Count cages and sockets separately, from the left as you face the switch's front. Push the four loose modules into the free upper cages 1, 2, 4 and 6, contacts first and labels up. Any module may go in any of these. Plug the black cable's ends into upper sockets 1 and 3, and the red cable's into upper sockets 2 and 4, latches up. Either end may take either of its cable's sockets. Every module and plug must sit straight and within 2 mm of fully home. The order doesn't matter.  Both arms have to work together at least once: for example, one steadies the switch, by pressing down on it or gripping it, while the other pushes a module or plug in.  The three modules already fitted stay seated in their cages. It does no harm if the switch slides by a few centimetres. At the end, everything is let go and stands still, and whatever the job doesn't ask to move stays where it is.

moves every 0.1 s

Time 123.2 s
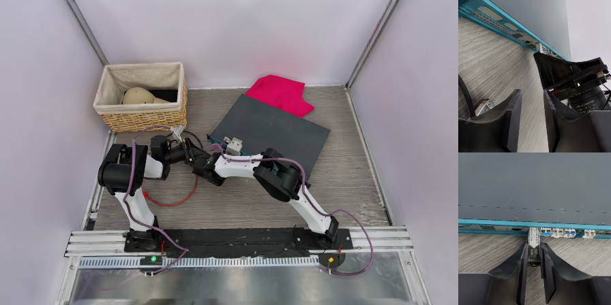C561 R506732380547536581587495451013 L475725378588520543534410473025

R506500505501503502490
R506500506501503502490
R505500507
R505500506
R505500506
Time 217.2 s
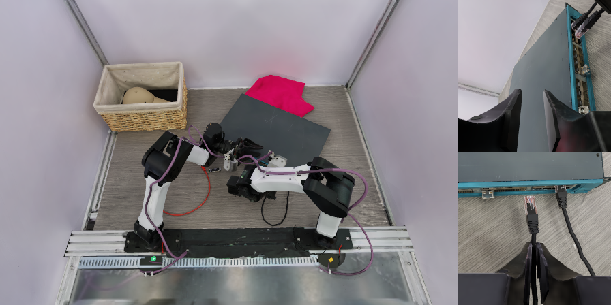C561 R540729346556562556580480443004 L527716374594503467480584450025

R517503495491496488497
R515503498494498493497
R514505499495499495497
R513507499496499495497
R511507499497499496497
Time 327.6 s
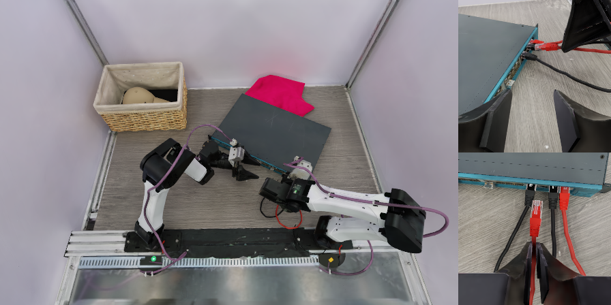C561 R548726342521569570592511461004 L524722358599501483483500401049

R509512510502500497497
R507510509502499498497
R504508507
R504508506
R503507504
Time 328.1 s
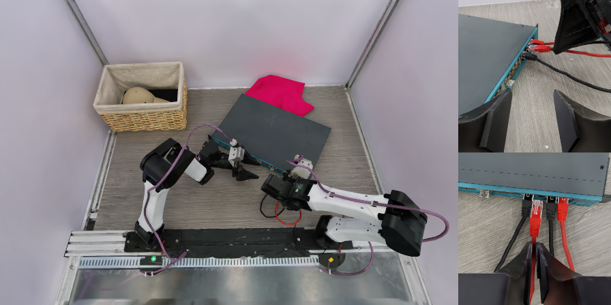C561 R549728345521568570592510462004 L524722358599501483483500401049

R503507504
R503507502
R504507501
R503507500
R503507500
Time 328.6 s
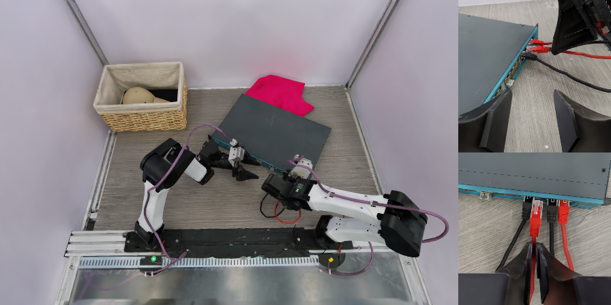C561 R549729346521567571592510463004 L524722358599501483483499401049

R503505500
R502503501
hold
hold
hold
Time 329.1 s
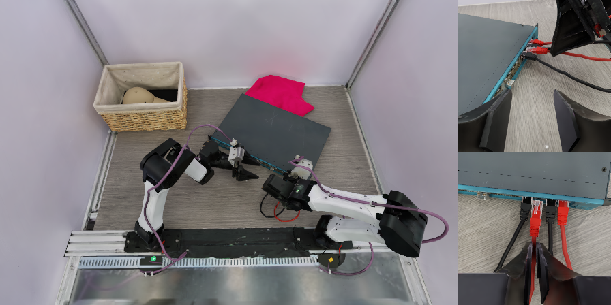C561 R550729346521567571592511462004 L524722358599501483483499401049

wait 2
R501501502500502501497
R501501504500503503497
R501501504500503503497
R500501503500502503497
R498500502499501503497
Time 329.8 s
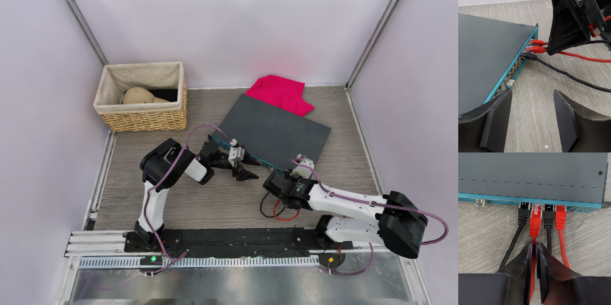C561 R551730347523567571591512459004 L524722358599501483483499401049

R498500502499501503497
R498500502499501503497
R497500502499501503497
R498500501
R498500501
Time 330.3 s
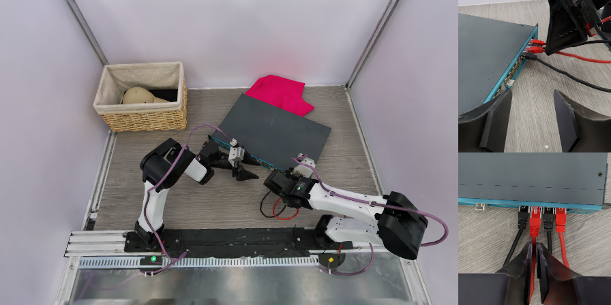C561 R551730348523567570590514458004 L524722358599501483483499401049

R499498499501499498497
R501496497502497495497
R503496496502497493497
R506496495502498492497
R507498497501499494497
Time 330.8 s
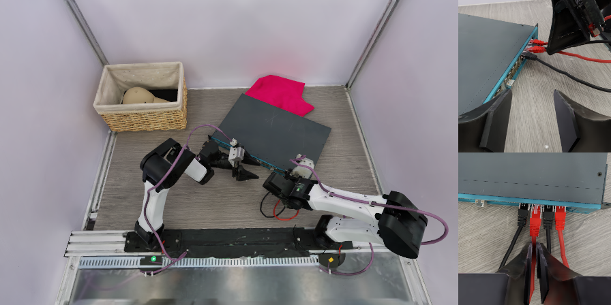C561 R551730347523566571591511460004 L524722358599501483483499401049

R507499498500501496497
R504499501500502500497
R502499503500503502497
R500499504500503503497
R498499505500503505497
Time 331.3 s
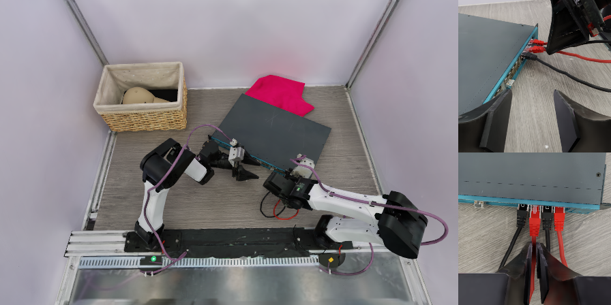C561 R551730348524567571590512459004 L524722358599501483483499401049

R498498504501502504497
R498499502
R498498501
R499498501
R499498501
R499498501
R499498501
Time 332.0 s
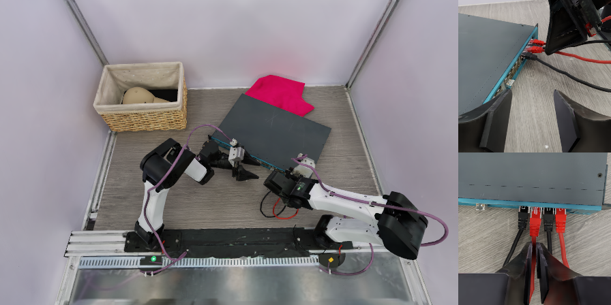C561 R551730348523567571590514458004 L524722358599501483483499401049

R499498501
hold
hold
hold
R499500501500500499497 L508498513495492509484
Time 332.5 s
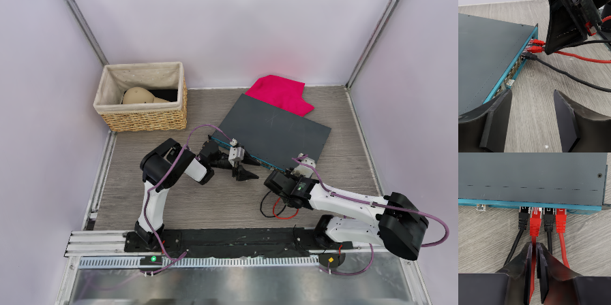C561 R551729348523567571589514458004 L524722358599501484484498401047

R499501501501499498497 L516496526491483517484
R499502501502498497497 L523491539489475524471
R500503501503498496497 L528479547491471525482
R500503501504498495497 L527485546490470527477
R501503501505498494497 L521498544487469530488
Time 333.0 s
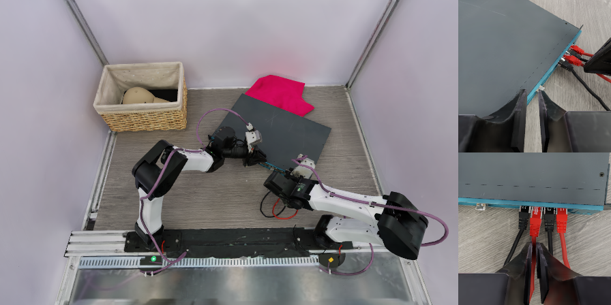C561 R551730348523566572590514459004 L533719372596526510514485402007

R502502501506498494497 L510516530489476524487
R502502501506499494497 L503526517492484517500
R502502502506499495497 L497533505494491511500
R502502502506499495497 L498528501495496506500
R502502502507499496497 L503511500
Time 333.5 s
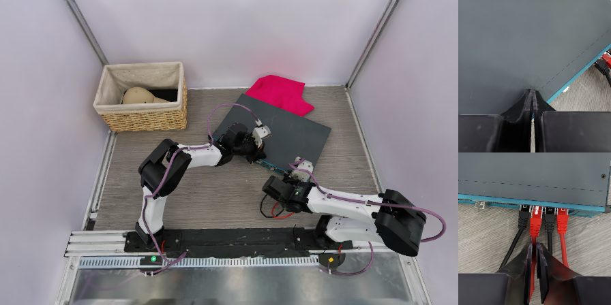C561 R551731348523562575592512462004 L533728378586545522533482407000

R502501502507499495497 L506501499
R502501502507499495497 L505503499
R502501502507499495497 L505505499
R502501504505499497497 L505505499
R502500505504500497497 L504505498
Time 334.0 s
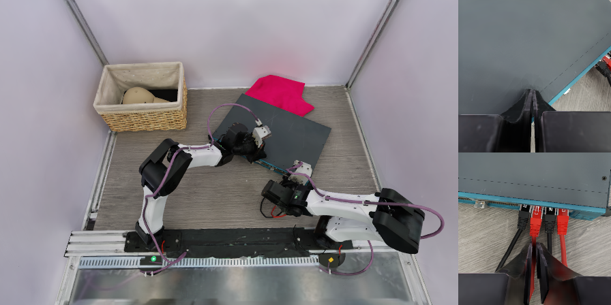C561 R551732348523557579593511465004 L533728378587544523533483407000

R503498505503500498497 L504505497
R503497504503500498497 L504505497
R504497504503500498497 L503505497
R505498505502500498497 L503505497
R504498505 L503505496
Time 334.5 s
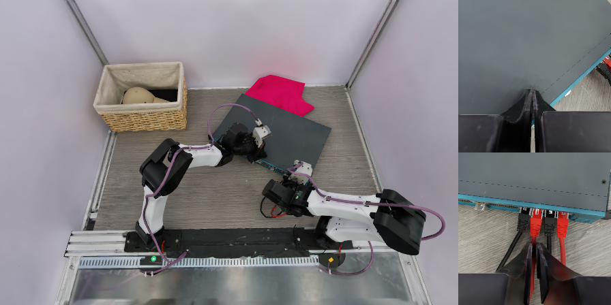C561 R552732349523556579593511465004 L534728379587543523533483407000

R503499505 L502505496
R502498505 L501505496
R502498505 L500504496
R502498504 L500505496
R502497504 L499505496
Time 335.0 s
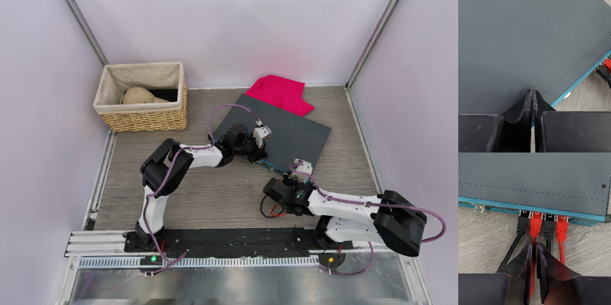C561 R552732350523557579593510466004 L534728379587542524533483407000

R502497504503501499497 L499504496
R502497504503501499497 L499505497
R502497504503501499497 L498504497
R502497504503501499497 L498504497
R502497504503502500497 L498504497
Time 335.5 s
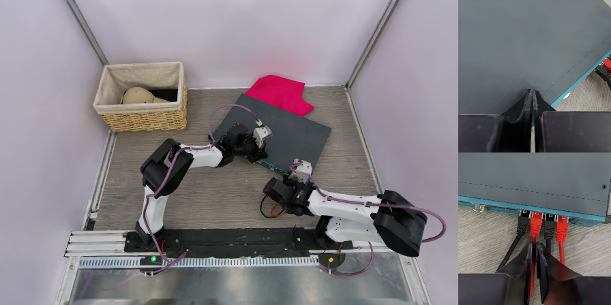C561 R552732350523557579594510466004 L534728378587542524533483407000

R502497504503502500497 L498504497
R502497504503502500497 L499504497
R502497504503502500497 L498504497
R502497504503502500497 L498504497
R502497504503502500497 L498504498
R502497504503502500497 L499504497
R500498501503502500497 L499504498
R499499498503502500497 L499504498
R498499497503502500497 L499504498
R498499496502502499497 L499504498
R499499496 L499503498
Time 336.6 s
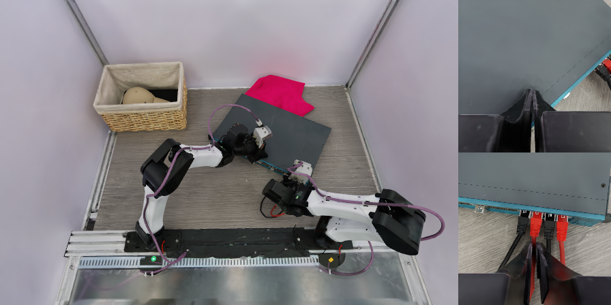C561 R552732350524555580593511465004 L534728378587542524533483407000

R499499497 L499503498
R499499497 L499503498
R499499497 L499502498
R499499497 L499502498
R498499497 L499502498
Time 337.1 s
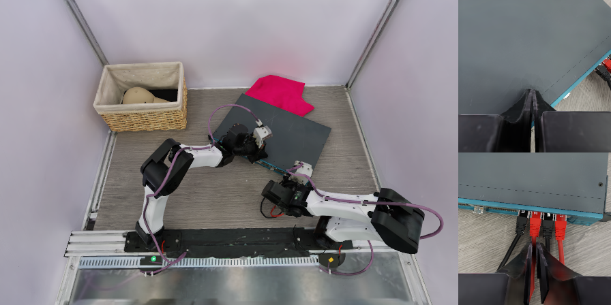C561 R552732349525554580593511464004 L534728378587542524533483407000

R498500498 L499502498
R498500498 L499502498
R498501498 L499503498
R498500499 L499502498
R497500499 L499503498
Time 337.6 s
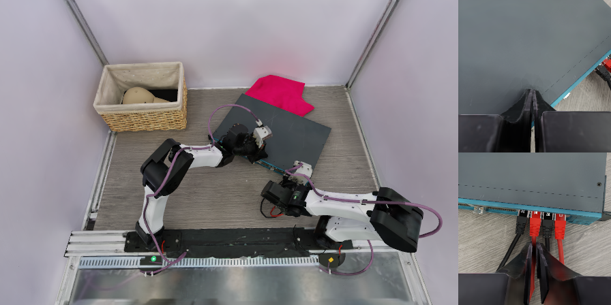C561 R552732349526554580593510464004 L534728378587542524533483407000

R497501499 L499502498
R497501499 L499502498
R498501499 L499502498
R498501499 L499502498
R498501499 L499502498
R498501499 L499502498
R498501498 L499502498
R497501498 L499502498
R496501498 L499502498
R496501497 L499502498
R496501498 L499502498
R496501498 L499503499
R496501498 L499502499
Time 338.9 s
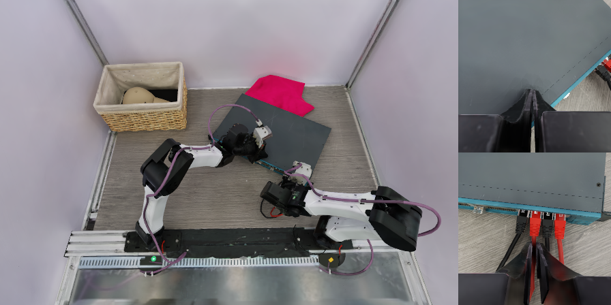C561 R552732349526553580593509464004 L534728378587542524533483407000

R496501498 L499502499
R496501498 L499502498
R496501498 L499502498
R496501498 L499502499
R496501498 L499503499
R496501498 L499502498
R496501498 L499502498
R496501498 L499502499
R496501498 L499502499
R496501498 L499502498
R498500499500500501514 L499503498
R500500500500500500509 L499502499
R500499500500500500508 L499502498
R505499501 L499503498
R505492501 L499503498
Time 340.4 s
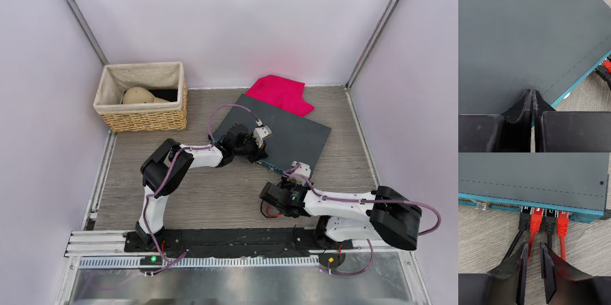C561 R551731348525554581593508465013 L534728378587542524533483407000

R504486502 L499502498
R504477502 L499502499
R505473502 L499502499
R506479499 L499495499
R507487498499502498500 L499488499
